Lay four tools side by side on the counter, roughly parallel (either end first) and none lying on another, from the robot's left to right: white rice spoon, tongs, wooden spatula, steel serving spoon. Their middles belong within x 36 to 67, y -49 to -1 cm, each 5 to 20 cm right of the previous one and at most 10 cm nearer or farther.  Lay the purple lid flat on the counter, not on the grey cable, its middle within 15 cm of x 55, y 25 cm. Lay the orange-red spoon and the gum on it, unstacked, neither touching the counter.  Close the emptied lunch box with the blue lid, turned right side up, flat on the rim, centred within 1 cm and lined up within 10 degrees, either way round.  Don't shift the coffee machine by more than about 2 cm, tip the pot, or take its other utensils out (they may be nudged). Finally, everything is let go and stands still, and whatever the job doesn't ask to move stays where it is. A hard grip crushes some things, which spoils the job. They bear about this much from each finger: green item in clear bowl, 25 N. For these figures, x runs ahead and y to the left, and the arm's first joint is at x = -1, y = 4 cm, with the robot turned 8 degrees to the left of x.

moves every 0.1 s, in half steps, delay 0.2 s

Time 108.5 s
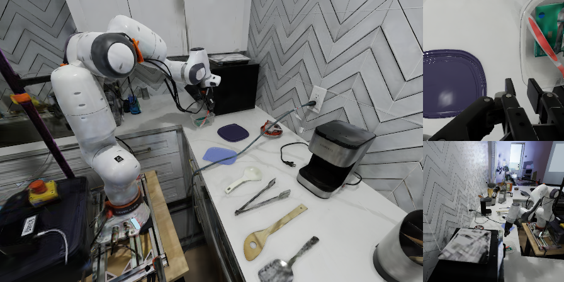C535 R494611492513597519443491582022e423518381

R469508591481422498500
R482508571486442498500
R490508555487456499500
R496506538491472500500
R496504527493482501500
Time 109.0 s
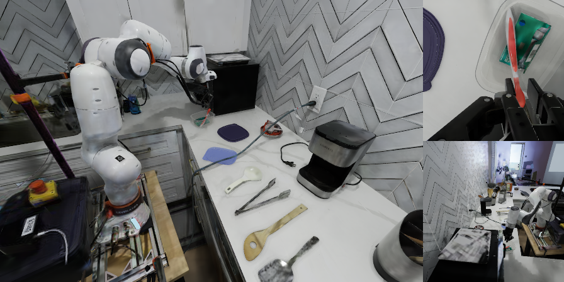C535 R488611505508599514414500551022e428522390

R498504519495488502500
R497504516497490503500
R495504515497492503500
R496504514497492503500
R498504514497494503500
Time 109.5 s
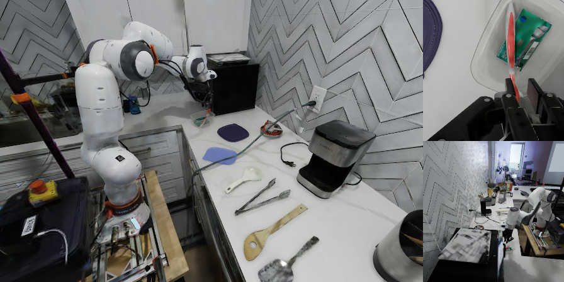C535 R488611507508599513411501546022e429523393

R499504511
R501502507
hold
hold
R497498497
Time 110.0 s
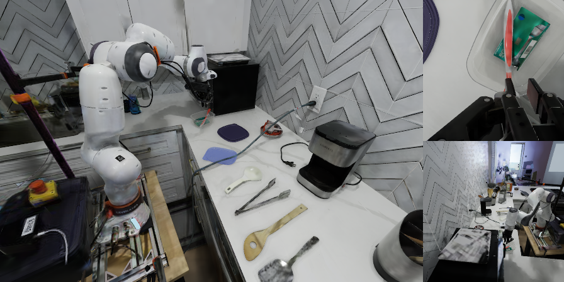C535 R488612509506599512410501544022e430524395

R497498497
R497498497
R497498497
R498498495
R498498495
R498498495
R498498495
R498498495
R498500495
R497500497
R497500497
R497502497
R499502497
R502516501
R506528505
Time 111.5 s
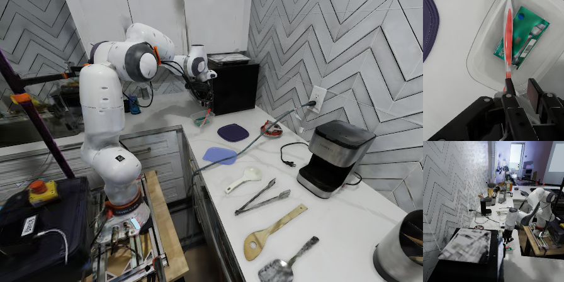C535 R488612509506599512410501544022e430524395

R513550515
R520564524
R525566531
R524566533
R525558531
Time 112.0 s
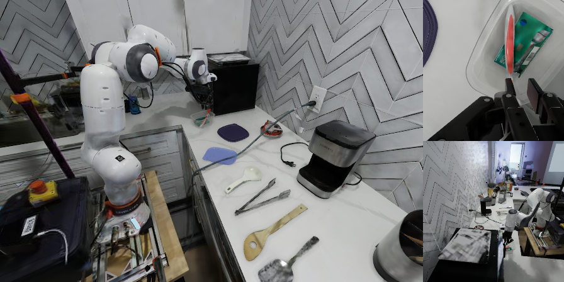C535 R488618508505599510410500544022e431525396

R521548530506500496500
R520538527504500495500
R518526524504500495500
R517524521
R517524521
